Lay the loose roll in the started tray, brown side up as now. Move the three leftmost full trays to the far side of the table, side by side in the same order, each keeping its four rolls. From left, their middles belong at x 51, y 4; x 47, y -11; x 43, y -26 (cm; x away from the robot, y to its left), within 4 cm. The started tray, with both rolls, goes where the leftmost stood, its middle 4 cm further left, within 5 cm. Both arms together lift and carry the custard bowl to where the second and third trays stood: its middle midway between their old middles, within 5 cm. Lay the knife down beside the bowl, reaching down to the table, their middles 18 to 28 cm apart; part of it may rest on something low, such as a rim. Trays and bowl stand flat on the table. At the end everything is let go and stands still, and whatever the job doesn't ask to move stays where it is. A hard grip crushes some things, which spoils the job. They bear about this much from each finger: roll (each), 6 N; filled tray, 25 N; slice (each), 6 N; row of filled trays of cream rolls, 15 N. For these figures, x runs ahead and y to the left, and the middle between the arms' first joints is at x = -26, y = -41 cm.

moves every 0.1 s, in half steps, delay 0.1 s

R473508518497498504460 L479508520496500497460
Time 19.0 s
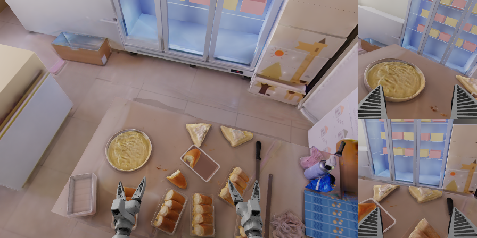C560 R582771318505536593600499495119e554724159 L447774322501538593596472510119e456724161

R444514535495496507460 L456518538493502495460
R414516557496494509460 L440520564492504493460e432612570
R401518570495494512460 L430520580493504490460e410624597
R395518575493492513460 L426524589491506491460
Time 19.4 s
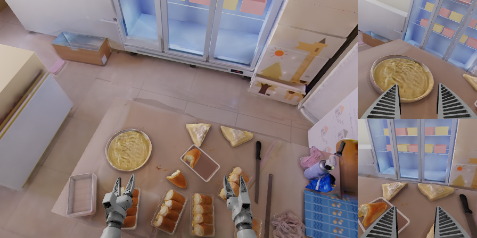C560 R566776327499541591600507498044e554734166 L434781331504545589594469512045e448739172

R396518577493492513478 L422524591490506489477
R396518579495492512495 L421522591490506489494
R398520578495494512500 L418522591491504491500
R398520578495494512500 L415524590489504492500e390516620
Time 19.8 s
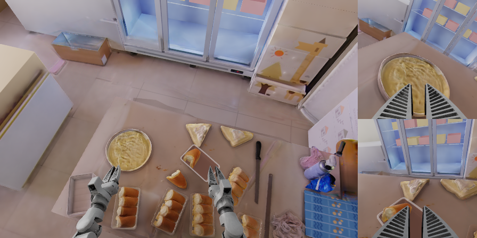C560 R544782341489546588599516503022e550750183 L418788347510552585592463512022e430754195

R398520578493494513500 L412524587488504490500e380488609
R396518579493494513500 L404526584487504493500
R394518578493494513500 L404526582487504493500
R391518577494494514500 L413524582489506492500
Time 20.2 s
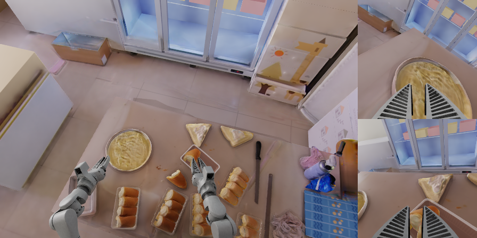C560 R523788355481550584597525506022e540758202 L401795363516558580589457513022e410751217

R390518575492494515500e465512596 L410524579487504493500e404420598
R387518574492492515500e472510597 L423514565491502496500e423420579
R389518578493492513500 L433502549495500498500
R389518578494494514500 L465496529
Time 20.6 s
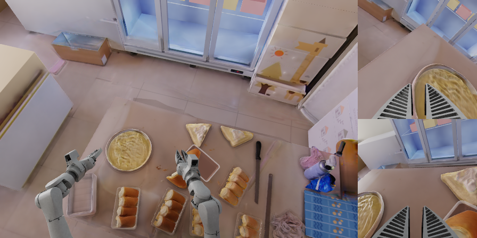C560 R500794368472553580593535509022e533759220 L388801374522563574587454514022e397741232

R389516578495494516500e478492594 L482492513
R392516574492494515500e488492596 L498494505
R402518576493494513500 Le488482495
R418508564496494511500 Le486478494
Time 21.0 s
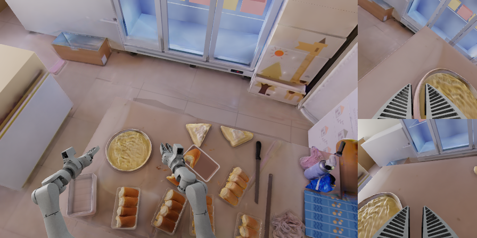C560 R479799382463555575589544511022e528757236 L387799376522563575587453514022e394737235

R433502549498496510500 L493502499
R465498529e505498538
R488494513e512504519
R504498504
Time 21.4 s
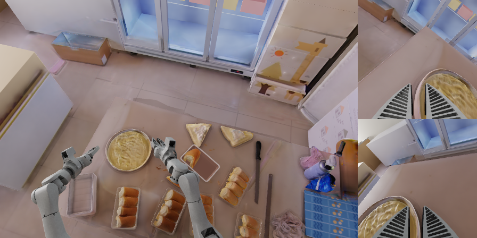C560 R471800388460554574587548512022e527755245 L385800376521563574588454515022e393736235

hold
hold
R498496501
hold
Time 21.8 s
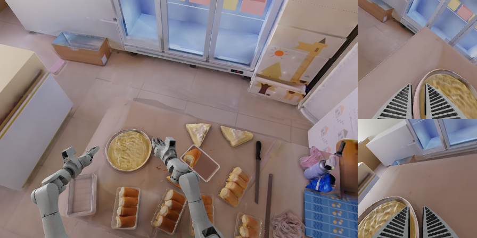C560 R471800388460554574587548512022e528755245 L386800376521563575588454514022e393735235

hold
R487522500 L512524501
R475544499 L524546504
R483540497 L516538501
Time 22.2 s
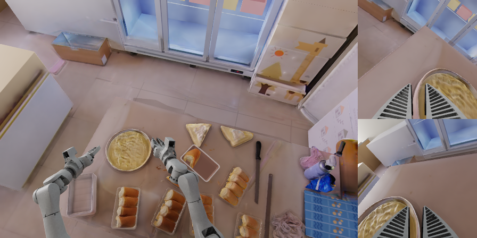C560 R468804388459554574586549512022e528756245 L388804377521563575588454514022e394736235

R488534499e526516512 L513532503
R486532498e532518515 L513534503
R496540500 L516534501
R495530503 L512526501
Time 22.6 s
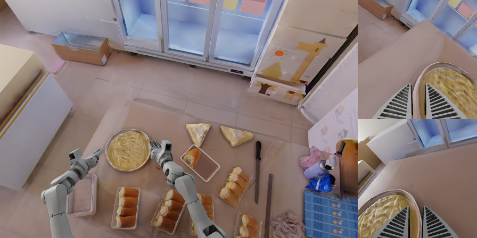C560 R465810387460554574587548512022e532757246 L391810377521563575587454514022e395739235

R491520500 L509520500
R491514500e525512514 L507516501
R493512499e530514516 L504514500
R507516505 L504514500
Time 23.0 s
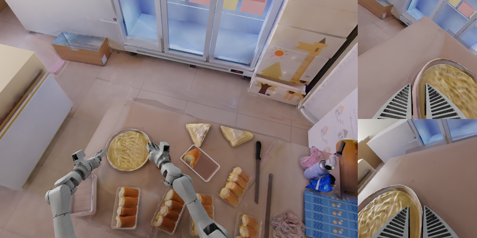C560 R463813387459554574586549512022e534758248 L393813377521563575587454515022e396741235

R502514504 L505512502
R495514498 L505512502
R493510499e520506512 L505510502
R493510499e523508515 L505508502
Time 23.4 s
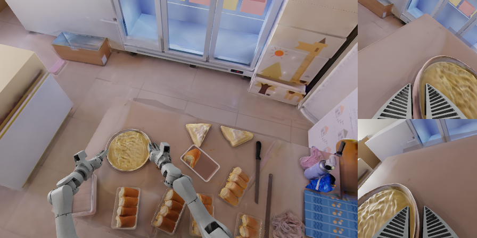C560 R461815386459554574586549512022e536759249 L394816377521563574587454515022e397741235

R510508506501500497478 L503504501502500499477
R506504504499500498478 L500500500500500500477
R502502499499500498494 L500500500500500500494
L500500500501500502495
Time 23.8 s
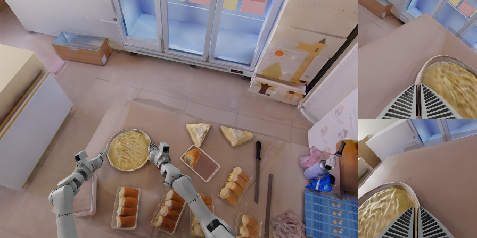C560 R462816387459554574587548512005e538760251 L394816377521563575587453514005e397742235

L498500501501500502495
L498500501500500500495
hold
hold
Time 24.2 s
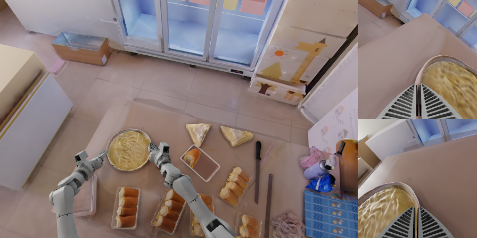C560 R462816387460554574587548512004e538760251 L395816377521563575587453514005e397742235

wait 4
R500476500 L497476499
R500452500 L499450498
R500438504 L499436503
R500442504 L500442504
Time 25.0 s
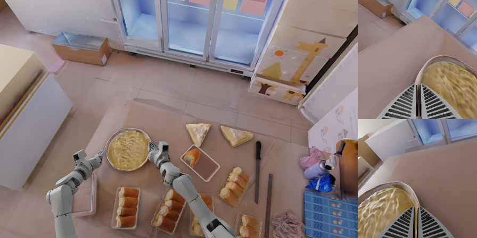C560 R462809387460555573587547513004e538760251 L394810377521563574587454515005e397741234

R502464504e513504509 L500464504
R502482504e515506508 L500482504
R502490508 L502492504
R502490508 L500490504
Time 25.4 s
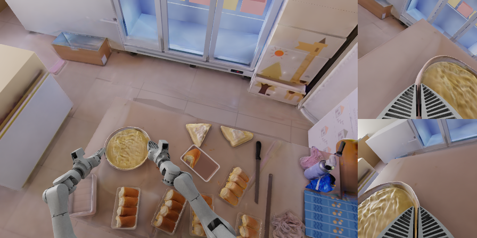C560 R462806386460555573587547512004e539760252 L394806377521564574588454515005e396741234

R501492506 L500492504
R500492504 L499494503
R500494504 L499496503
R499494503
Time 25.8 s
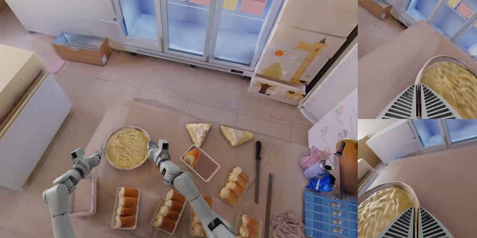C560 R462806387460555573587548512004e539760252 L395806377521563575587454514005e396741234

R499496503
hold
hold
hold
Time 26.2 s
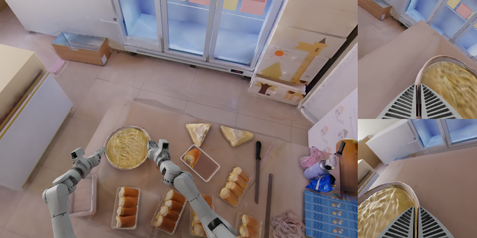C560 R462805387460554574587548512004e540761252 L395805377521563575587453514005e398742232

hold
R507490487500494500496 L510490475500496500495
R516480474500490500496 L520480450500490500495
R530482458499484498496 L537486419498486501495
R537488450499482498496 L549492402497482499495e554538394
R538508447499482498496 L553510395497482499495e558524384
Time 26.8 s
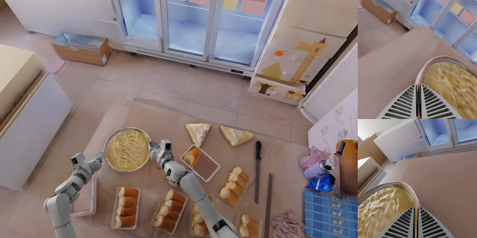C560 R465799381452553570585548521005e546764250 L399799365513562577586454523005e405748220

R536526446499480498496 L550528394497482499495
R528544457497484499496 L539544418496486497495
R521552471497490499496 L530552444498492496495
R514560484 L515560472e519496466
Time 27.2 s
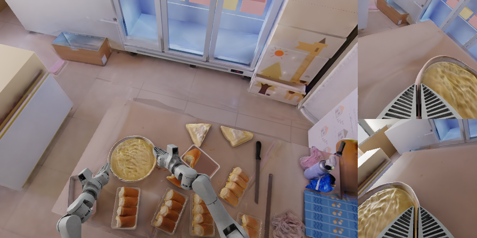C560 R470805373445554564582549530005e555767247 L406805350505563578583454531005e415751203

R507566492 L509564487
R504554496 L504552494
R505540497 L504536496
R504522498 L504518498
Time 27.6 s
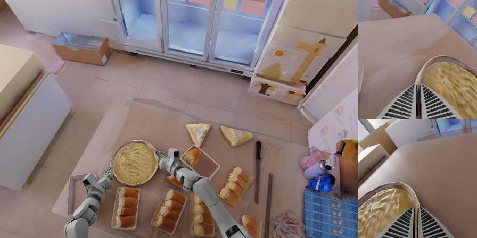C560 R470814372444554563582549530005e558768245 L406814349505563578583454532005e416751200

R504512498 L503510496
R504508498 L504504498
R504508498 L504504498
R504508498 L504504498
R504508498 L504504498
R504506498 L504504498
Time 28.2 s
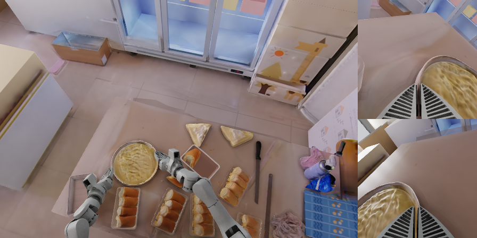C560 R471815372445554563582549530005e558768245 L407815349505563578583454532005e416751200

R504504498
hold
hold
hold
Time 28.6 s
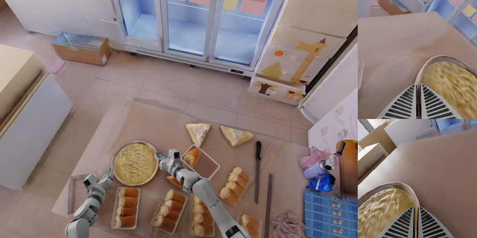C560 R471815372445554563582549530005e558768245 L407816348506563578583454532005e417751200

hold
R500500500502500499516 L500500500500498500515
R500500500502500499516 L500500500500498500515
R500498500500500500514 L500498500500500500514
R496502497
R496502497
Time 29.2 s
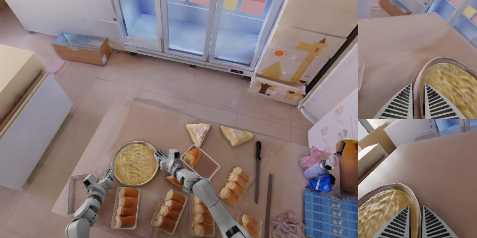C560 R471815372445554564582548530019e558768245 L406815349505563578583454532018e417751200

L504502498
hold
R513470504 L487474493
R530440510 L472444489
R544420516 L468432485
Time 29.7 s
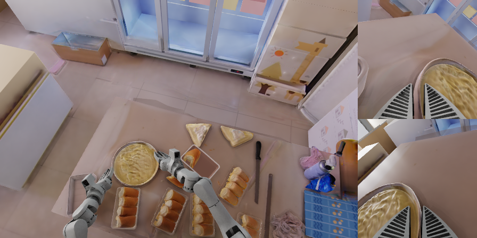C560 R474810373445554563582549530019e559768246 L403810347505563578582453532018e416749199

R548422512 L473434482
R567440500504496496500 L485452465499506503496
R584454489508492494500 L498468452498510505500
R608470475511490490500 L516488420497516508500e487432426
